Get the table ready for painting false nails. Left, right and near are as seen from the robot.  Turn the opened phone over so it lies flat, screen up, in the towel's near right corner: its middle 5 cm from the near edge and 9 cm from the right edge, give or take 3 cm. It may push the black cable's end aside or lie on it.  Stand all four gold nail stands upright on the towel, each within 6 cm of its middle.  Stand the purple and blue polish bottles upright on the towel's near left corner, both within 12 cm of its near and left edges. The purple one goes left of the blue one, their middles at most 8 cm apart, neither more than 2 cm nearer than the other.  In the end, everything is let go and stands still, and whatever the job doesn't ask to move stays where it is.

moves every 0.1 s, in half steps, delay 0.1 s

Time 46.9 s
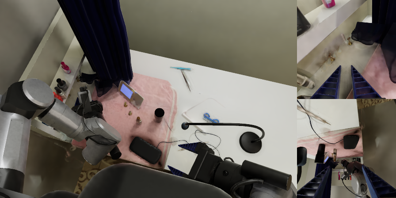C569 R521678270438569537450500414074e595634183 L427701333449541576586528543024e425619295

L456504485500466502500e499508496
L477502489500480500500e500506498
L492500493500492500500e500502498
hold
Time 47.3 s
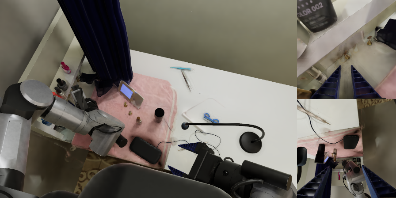C569 R521678270438569537450500414074e595634183 L419701331434541563575529559024e424621294

hold
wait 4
L494504511498496500500e498502498
L480510531497486503500e495510495
L463510545497478503500e492516491
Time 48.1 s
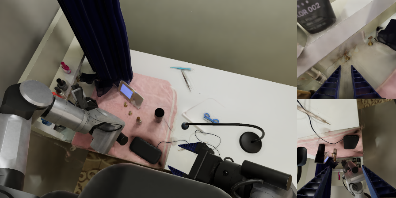C569 R521678270438569537450500414074e595634183 L418702332432541561573530561024e424621294

L463508537497480503500e492514491
L479502517498490502500e495506497
L495502503
hold
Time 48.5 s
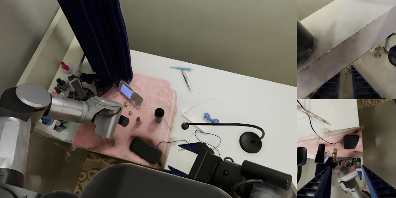C569 R521678270438569537450500414074e595634183 L413703338426541553566533568024e423623293

hold
hold
L500500500500502500476
L500500500500500500476
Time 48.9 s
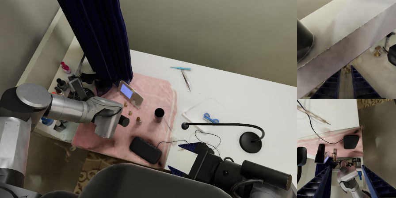C569 R521678270438569537450500414074e595634183 L413703338426541553566533567018e423624293

L498500500500500500489
L500500500500500500493
L500500500500500500493
L500500500500500500493
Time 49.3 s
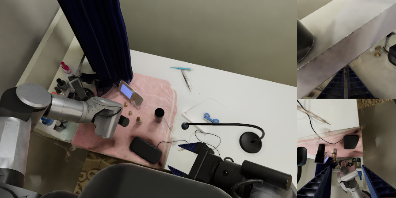C569 R521678270438569537450500414074e595634183 L413703338426541553566533567009e423623293

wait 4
L506498499503502497493e500496502
L520492496511508494493e503490505
L533484493518514490493e506484509
L536478486524518487493e508478510
L531478481523518485493e511476512
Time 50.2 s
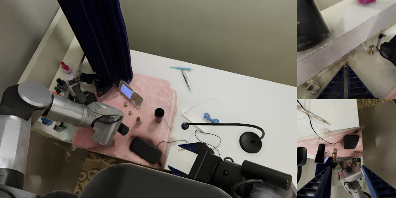C569 R521678270438569537450500414074e595634183 L417701336432539562572521566009e424621294

L522480481517514486493e508478510
L514486487510510492493e506486507
L505492497503504497493e503494503
L500496500
